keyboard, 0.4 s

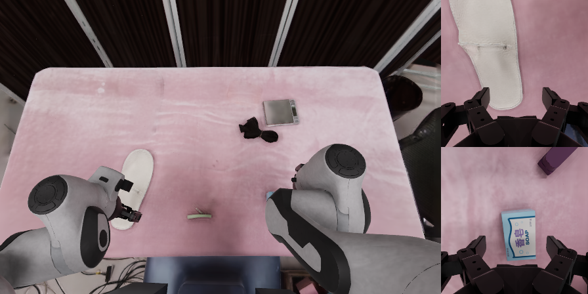R 225 752 139, 1 100 0, -11 0 -99, 80. L -278 768 98, 5 100 5, 93 -3 -37, 71. Camera 854, 0 93 36, 100 0 0

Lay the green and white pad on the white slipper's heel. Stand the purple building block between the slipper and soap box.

R> d81 s50 e31 x23 L> d90 r6 s3 i6 e31 l6 x40
